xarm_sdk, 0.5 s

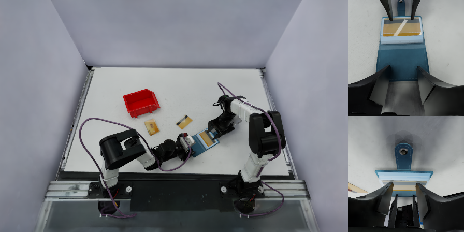R 273 -194 26, -9 15 -98, -86 -51 0, 45. L 204 -79 19, 45 -83 -32, -88 -48 0, 50. Camera -164 9 946, 51 0 -86, 0 -100 0
right.set_servo_cartesian([272.8, -194.4, 26.0, 179.9, 10.3, -59.5])
right.set_gripper_position(406)
left.set_servo_cartesian([203.9, -79.1, 19.5, -179.6, -71.3, -61.9])
left.set_gripper_position(448)

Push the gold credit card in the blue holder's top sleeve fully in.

right.set_servo_cartesian([258.5, -178.5, 20.1, 179.6, 10.4, -59.7])
right.set_gripper_position(404)
left.set_servo_cartesian([201.9, -75.8, 10.8, -179.7, -69.2, -61.3])
left.set_gripper_position(449)
